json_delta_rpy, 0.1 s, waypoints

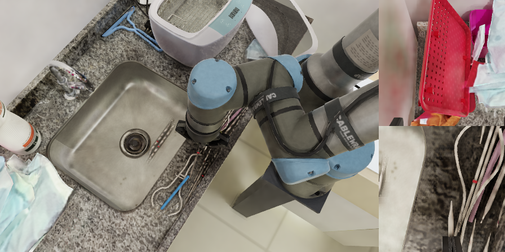R 256 -207 161, 0 0 -100, -97 -26 0, 3. L 372 364 538, 50 0 -87, 0 -100 0, 88. Camera 157 4 874, 20 -30 -93, -83 -55 0

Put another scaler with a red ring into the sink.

{"right": {"position": {"x": 36.2, "y": 35.9, "z": 10.0}, "rotation": {"roll": 0.0, "pitch": 0.0, "yaw": -6.6}, "grip": 0.00}}
